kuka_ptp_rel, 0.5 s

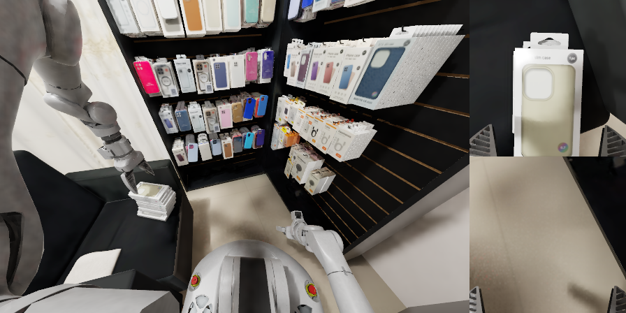R joints -67 0 0 -101 0 -56 0, 420 -229 -168, 48 0 -88, -1 -100 -1, 119. L joints -79 9 -134 -87 107 49 28, 434 508 213, 1 0 -100, 99 -11 1, 101. Base. Head 4 38. Camera 38 28 683, 78 8 -62, 6 -100 -5

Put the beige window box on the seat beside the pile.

L: PTP_REL {A1 2.59, A2 1.11, A3 -0.75, A4 1.46, A5 0.52, A6 -0.18, A7 -1.70}
L: GRIP(102.0)
